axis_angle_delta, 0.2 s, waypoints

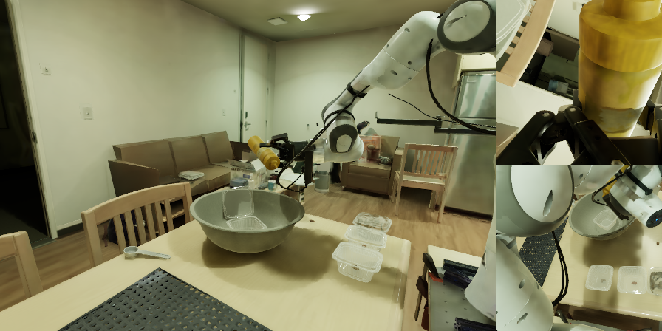R 693 -48 299, 89 45 -7, -10 35 93, 54. Camera 229 747 463, 54 -81 -23, -83 -56 2

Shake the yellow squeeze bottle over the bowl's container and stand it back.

position: -3.1 -6.0 0.1; rotation: 0.84 0.47 -0.28 30.9; gripper: 1.5
